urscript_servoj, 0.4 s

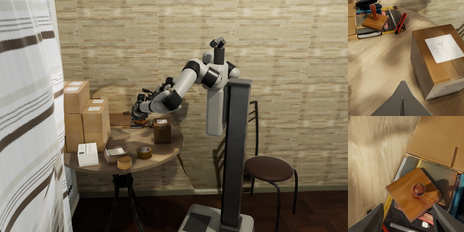R joints -27 48 -26 -82 26 25 -41, 617 -274 148, 49 48 -72, 70 -71 0, 50. L joints -30 61 -47 -111 35 4 -42, 478 60 220, 15 -86 -48, -98 -17 0, 0. Torso joints 686. Base. Camera -341 1728 883, 33 -88 -34, -94 -35 0
servoj([-0.4666, 0.8412, -0.4468, -1.4398, 0.4540, 0.4377, -0.7116]) # right
rq_move(113) # right
servoj([-0.5165, 1.0675, -0.8163, -1.9433, 0.6077, 0.0702, -0.7329]) # left
rq_move(255) # left
set_torso([0.686])
set_base([0.000, 0.000, 0.0000])

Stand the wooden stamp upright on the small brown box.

servoj([-0.4681, 0.8128, -0.4328, -1.4048, 0.4468, 0.4431, -0.6954]) # right
servoj([-0.5229, 1.0513, -0.8029, -1.9222, 0.6146, 0.0678, -0.7611]) # left
set_base([0.000, 0.000, 0.0001])
